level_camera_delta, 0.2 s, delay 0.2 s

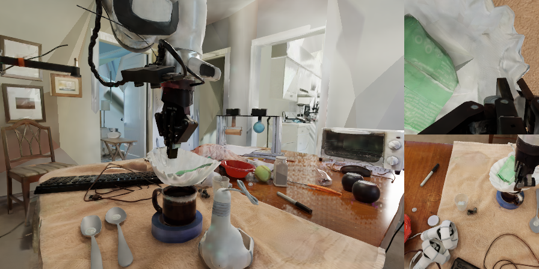R -69 82 450, -10 99 8, -69 -13 71, 6. Camera 242, 0 9 100, 100 -2 0

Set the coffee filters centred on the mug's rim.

R487513498502501499494
